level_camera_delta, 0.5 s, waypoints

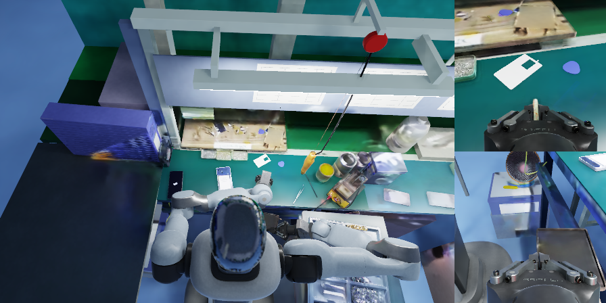R 222 1405 372, -74 65 17, 22 0 98, 2. L 223 1357 668, 19 71 68, 96 1 -27, 9. Camera 1368, 1 86 52, 100 -1 0

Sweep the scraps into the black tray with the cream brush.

R500500500500500500498 L518501493500500500496
